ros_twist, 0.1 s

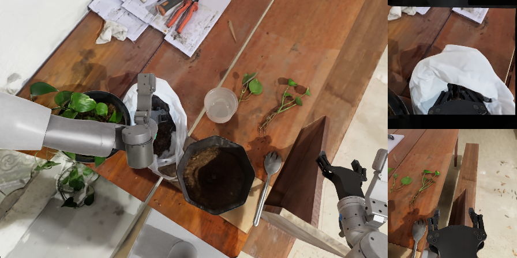R 463 -239 124, 79 10 -60, 13 -99 1, 72. L 425 267 24, 58 25 -77, 39 -92 0, 13. Camera 218 43 751, 26 12 -96, 41 -91 0

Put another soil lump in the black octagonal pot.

right_twist: {linear: {x: 0.000, y: 0.000, z: 0.000}, angular: {x: 0.00, y: 0.00, z: 0.00}}
right_gripper: {position: 0.072}
left_twist: {linear: {x: -0.003, y: 0.001, z: 0.066}, angular: {x: 0.00, y: 0.03, z: 0.01}}
left_gripper: {position: 0.000}
